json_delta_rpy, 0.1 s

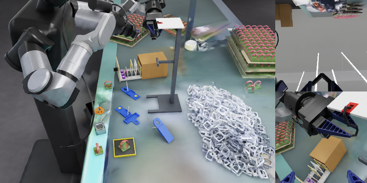R 382 -47 525, 44 82 -36, 72 -56 -40, 62. L 496 35 446, 2 -97 -25, 100 2 2, 24. Camera 384 -1032 962, 1 78 -63, 100 -2 -1

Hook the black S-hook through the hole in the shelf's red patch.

{"right": {"grip": 0.59}, "left": {"grip": 0.13}}
